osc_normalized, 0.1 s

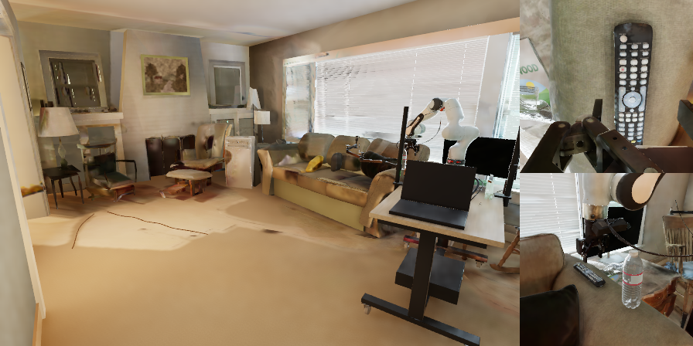R 545 420 256, 16 -5 -99, 27 96 -1, 74. Camera -2720 -219 770, 77 60 -23, 61 -79 0

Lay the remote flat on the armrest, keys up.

[0.000, 0.000, 0.000, 0.000, 0.000, 0.000, -0.67]
